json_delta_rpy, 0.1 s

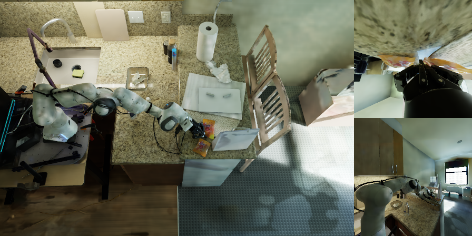R 920 -108 134, 67 -36 -65, 46 89 -1, 0. Camera 691 -721 1641, 3 45 -89, 100 -5 1

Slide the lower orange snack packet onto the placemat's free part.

{"arm": {"position": {"x": 1.0, "y": 1.6, "z": -0.3}}}
